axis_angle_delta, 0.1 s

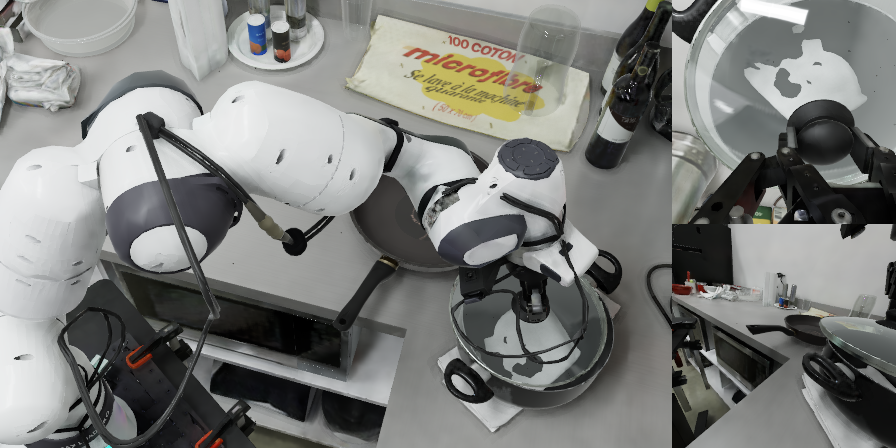R 612 -350 183, 17 -17 -97, 71 70 0, 47. Camera 7 -547 1151, 40 43 -81, 73 -68 1

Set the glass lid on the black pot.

position: 1.7 -1.1 0.1; rotation: -0.69 -0.70 0.18 1.1; gripper: 0.7
